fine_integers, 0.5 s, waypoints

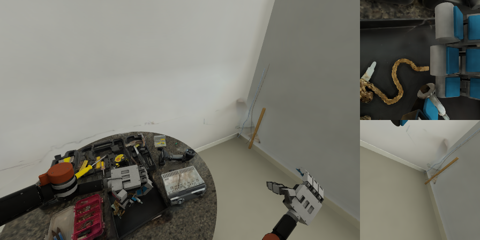R 561 -507 45, 70 11 -71, -12 99 3, 142, tips -101 -34 150, -164 -200 127, -134 -218 125, -105 -237 123. L 502 199 24, 8 9 -99, 80 -60 1, 0, tips -98 74 130, -83 89 115, -48 86 87, -24 102 78. Base. Camera 122 -1 719, 83 0 -55, 0 -100 0
56129,-50708,4521,-1276,23569,998,14153,-10141,-3351,14954,-16393,-20050,12687,-13440,-21848,12513,-10517,-23661,12262,50208,19874,2423,-27649,-13771,-1720,0,-9807,7410,12959,-8281,8882,11541,-4796,8647,8725,-2381,10165,7781,0,0,0

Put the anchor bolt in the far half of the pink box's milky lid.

56137,-50690,4523,-1271,23569,991,14152,-10151,-3380,14947,-16379,-20032,12701,-13478,-21900,12476,-10511,-23652,12268,48353,26030,6694,-27026,-15448,-2592,0,-9820,7382,12969,-8283,8886,11546,-4796,8647,8728,-2391,10188,7843,3,-3,-32
